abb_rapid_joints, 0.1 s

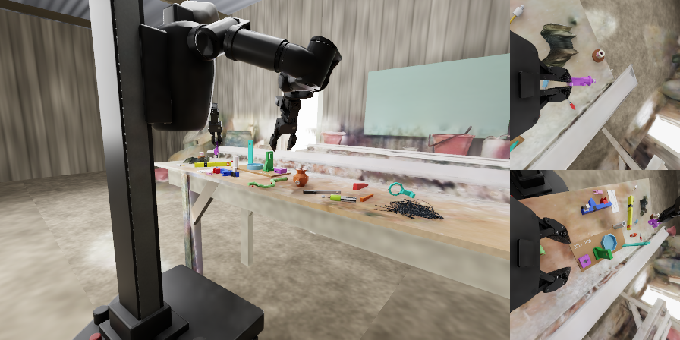R joints -34 -67 39 -129 -60 61 8, 422 -181 135, 38 43 -82, 81 -58 7, 60. L joints -35 21 9 -79 87 59 84, 572 416 113, 36 30 -88, 69 -72 4, 8. Camera -577 -840 258, 76 62 -18, 63 -77 0
T_ROB_R: MoveAbsJ [-33.8,-66.8,38.9,-129.1,-59.8,60.8,8.1], vmax, fine, tool0;
T_ROB_R: g_MoveTo 59.7;
T_ROB_L: MoveAbsJ [-34.9,20.6,9.4,-79.0,86.7,59.4,84.2], vmax, fine, tool0;
T_ROB_L: g_MoveTo 7.9;

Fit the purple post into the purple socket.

T_ROB_R: g_MoveTo 59.8;
T_ROB_L: MoveAbsJ [-32.6,18.7,8.8,-85.1,92.0,57.4,89.8], vmax, fine, tool0;
T_ROB_L: g_MoveTo 0.0;
